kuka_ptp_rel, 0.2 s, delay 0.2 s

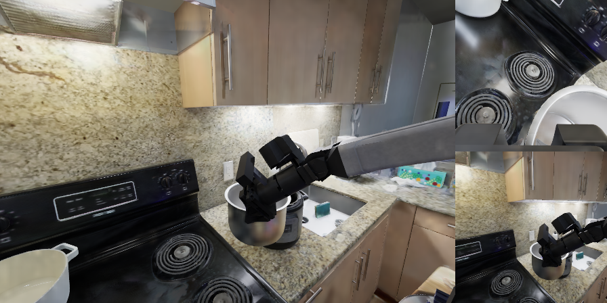R joints 26 86 64 -18 -9 -30, 374 185 221, 62 47 -63, 75 -58 30, 14. Camera 4 425 515, 87 -43 -24, -44 -90 -3

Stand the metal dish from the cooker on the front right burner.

PTP_REL {A1 3.80, A2 0.63, A3 -2.96, A4 3.86, A5 1.66, A6 1.09}
GRIP(0.0)
